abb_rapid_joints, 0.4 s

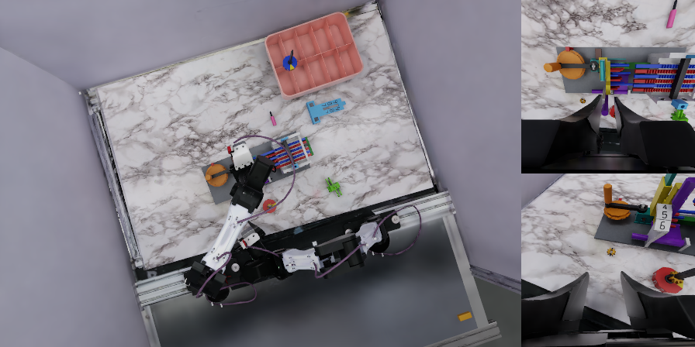R joints 91 123 65 20 66 36, 138 153 46, 91 33 -27, 33 -94 -3, 60. L joints -43 99 84 -54 -21 -45, 303 74 143, 50 4 -87, 10 -99 1, 22. Camera 228 49 1462, 5 -1 -100, -29 -96 0
T_ROB_R: MoveAbsJ [90.7,122.9,64.9,20.5,65.6,36.3], vmax, fine, tool0;
T_ROB_R: g_MoveTo 59.7;
T_ROB_L: MoveAbsJ [-43.5,99.2,84.1,-53.9,-21.4,-45.5], vmax, fine, tool0;
T_ROB_L: g_MoveTo 21.6;

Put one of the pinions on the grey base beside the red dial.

T_ROB_R: MoveAbsJ [89.0,125.3,64.0,24.5,66.6,33.7], vmax, fine, tool0;
T_ROB_R: g_MoveTo 59.9;
T_ROB_L: g_MoveTo 22.0;
